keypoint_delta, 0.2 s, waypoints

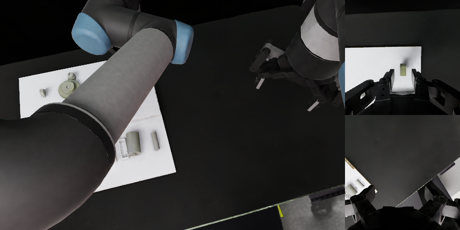R 198 453 245, -1 100 1, 89 2 -45, 85. L -109 695 497, 0 100 0, 97 0 22, 31. Camera 760, 0 91 41, 100 0 0

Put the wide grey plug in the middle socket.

R500500500 L500519500496501498505501500
